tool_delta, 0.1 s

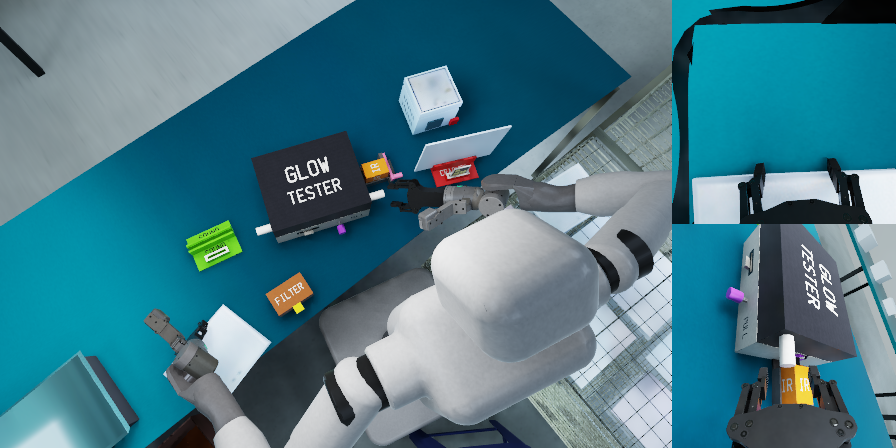R 163 1132 402, -87 45 20, -21 -71 67, 46. L -376 1248 42, -33 91 25, 61 0 80, 70. Camera 1263, 1 96 27, 100 -1 0

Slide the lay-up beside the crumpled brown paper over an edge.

R500500500500500500499 L495500497500500500501
